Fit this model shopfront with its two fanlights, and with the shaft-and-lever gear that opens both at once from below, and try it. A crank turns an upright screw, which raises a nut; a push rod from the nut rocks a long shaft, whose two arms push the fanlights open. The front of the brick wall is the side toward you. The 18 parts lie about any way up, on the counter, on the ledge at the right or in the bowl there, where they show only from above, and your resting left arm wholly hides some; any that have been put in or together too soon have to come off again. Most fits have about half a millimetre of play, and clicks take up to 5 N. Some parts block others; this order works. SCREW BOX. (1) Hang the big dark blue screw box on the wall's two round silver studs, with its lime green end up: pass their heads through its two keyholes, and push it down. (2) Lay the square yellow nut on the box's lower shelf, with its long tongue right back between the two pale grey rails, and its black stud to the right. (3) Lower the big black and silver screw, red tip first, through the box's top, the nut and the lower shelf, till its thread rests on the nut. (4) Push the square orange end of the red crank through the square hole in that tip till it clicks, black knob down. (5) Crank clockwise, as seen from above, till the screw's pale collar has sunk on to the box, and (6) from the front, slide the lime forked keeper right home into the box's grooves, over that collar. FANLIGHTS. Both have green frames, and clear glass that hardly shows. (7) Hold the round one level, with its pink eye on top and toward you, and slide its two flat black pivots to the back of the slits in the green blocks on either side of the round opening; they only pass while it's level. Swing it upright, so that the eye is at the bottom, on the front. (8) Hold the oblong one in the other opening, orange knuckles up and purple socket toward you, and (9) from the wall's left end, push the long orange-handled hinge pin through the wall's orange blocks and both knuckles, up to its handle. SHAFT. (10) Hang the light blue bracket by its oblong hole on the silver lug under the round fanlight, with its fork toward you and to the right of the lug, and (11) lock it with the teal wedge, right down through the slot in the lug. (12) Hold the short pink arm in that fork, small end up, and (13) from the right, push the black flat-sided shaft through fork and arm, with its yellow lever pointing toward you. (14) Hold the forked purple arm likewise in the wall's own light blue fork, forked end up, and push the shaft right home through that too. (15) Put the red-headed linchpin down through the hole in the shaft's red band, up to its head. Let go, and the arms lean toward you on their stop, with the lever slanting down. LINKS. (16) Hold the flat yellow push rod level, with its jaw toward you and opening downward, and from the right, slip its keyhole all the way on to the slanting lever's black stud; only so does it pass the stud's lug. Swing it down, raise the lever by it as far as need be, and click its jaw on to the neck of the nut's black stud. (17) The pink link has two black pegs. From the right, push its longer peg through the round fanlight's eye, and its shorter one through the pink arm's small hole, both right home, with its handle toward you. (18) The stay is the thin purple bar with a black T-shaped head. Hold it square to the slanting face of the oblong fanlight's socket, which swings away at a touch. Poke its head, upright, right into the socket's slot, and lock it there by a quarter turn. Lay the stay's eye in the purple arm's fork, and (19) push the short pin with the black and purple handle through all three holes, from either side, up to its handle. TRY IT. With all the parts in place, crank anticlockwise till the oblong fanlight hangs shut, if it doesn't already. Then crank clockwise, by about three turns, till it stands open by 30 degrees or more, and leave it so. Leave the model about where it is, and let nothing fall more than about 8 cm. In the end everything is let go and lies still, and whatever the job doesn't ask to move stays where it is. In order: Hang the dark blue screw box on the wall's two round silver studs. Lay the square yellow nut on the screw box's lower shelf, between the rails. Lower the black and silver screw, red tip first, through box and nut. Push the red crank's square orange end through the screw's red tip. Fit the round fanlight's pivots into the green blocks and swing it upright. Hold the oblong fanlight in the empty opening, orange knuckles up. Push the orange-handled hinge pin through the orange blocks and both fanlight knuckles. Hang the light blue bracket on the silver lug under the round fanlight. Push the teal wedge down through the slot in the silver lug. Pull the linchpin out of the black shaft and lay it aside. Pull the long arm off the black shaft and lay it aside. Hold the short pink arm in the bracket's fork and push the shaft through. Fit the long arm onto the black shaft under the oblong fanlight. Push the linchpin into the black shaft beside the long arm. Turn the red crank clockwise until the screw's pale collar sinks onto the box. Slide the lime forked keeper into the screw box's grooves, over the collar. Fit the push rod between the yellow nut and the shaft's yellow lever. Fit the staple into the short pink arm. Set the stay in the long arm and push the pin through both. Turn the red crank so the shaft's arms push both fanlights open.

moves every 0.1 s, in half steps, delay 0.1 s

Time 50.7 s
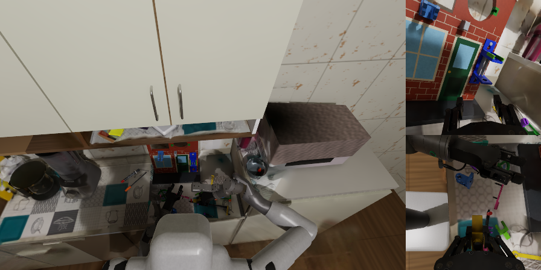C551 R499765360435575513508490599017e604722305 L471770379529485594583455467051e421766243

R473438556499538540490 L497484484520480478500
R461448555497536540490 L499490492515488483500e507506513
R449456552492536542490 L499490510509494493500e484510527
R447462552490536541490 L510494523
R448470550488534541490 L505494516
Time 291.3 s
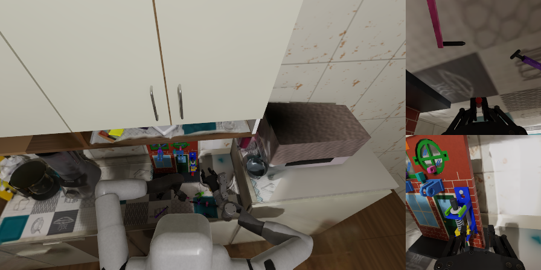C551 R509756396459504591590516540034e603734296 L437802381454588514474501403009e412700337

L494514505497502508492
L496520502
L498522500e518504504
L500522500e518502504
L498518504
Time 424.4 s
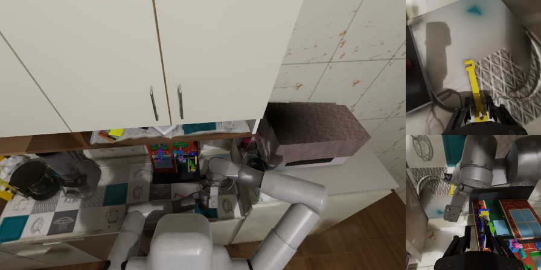C551 R509737369485594530401488488021e588658313 L520807398522571567595500470026e433741328

L498506500500500502494
L498506500500500502476
L500508500500500500479
L500506500498500500490
L498506498498500500490
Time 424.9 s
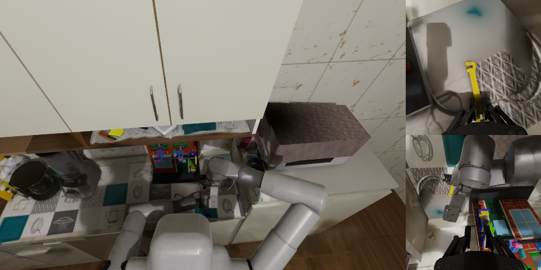C551 R509737369485594530401488488021e588658313 L520808398521571567595500470011e433741329

L498504498498500500490
L498504496
L498506496
L498504498
L498504498
L498504498
L498504498
L498504498
L498504498
L498504498
L498504498
L498504498
L498504498
L498488498
L498472498
L500452500500504496490
L500440502499506492490
L485430491494518479490
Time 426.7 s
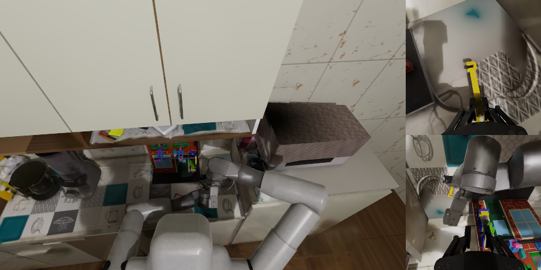C551 R509737369485594530401488488021e588658313 L520803397524572565595498468011e428739329

L476420480491528469490
L449410468487528467490
L440400453485530465490e365472457
L428400450487530467490e371470441
L424408445485528467490
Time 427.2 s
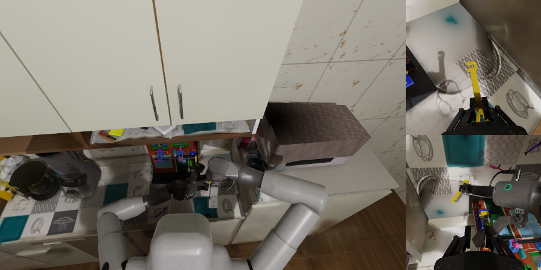C551 R509737369485594530401488488021e588658313 L509780385562567541575464445011e399731322

L422412445483528468490
L418412447483528468490
L421414455483530468490
L423422459480532470490
L426430474480530472490
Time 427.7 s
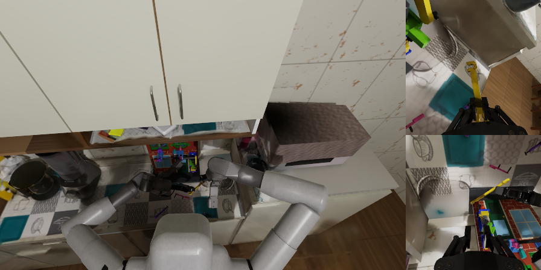C551 R509737369485594530401488488021e588658313 L490759368588548505540433438011e379721309

L429436480478530474490
L443446487482526478490
L454456492486520481490
L470470493489516487490
L478482498493512493490
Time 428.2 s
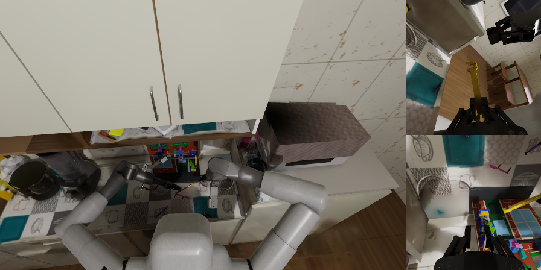C551 R509737369485594530401488488021e588658313 L477747362593529479513418444011e377718309

L492490501496506496490
L500496504
Le500490502
Le500490502
hold
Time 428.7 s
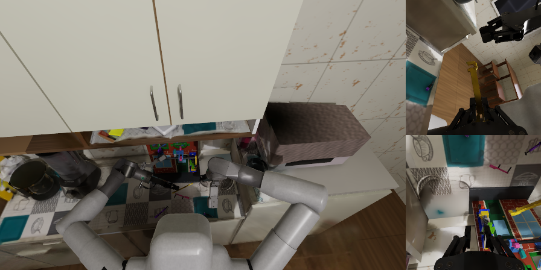C551 R509737369485594530401488488021e588658313 L475745362593525474508416447011e378716311

hold
hold
R494498499502490500508
R488496499506478501508
R482496500512464501505
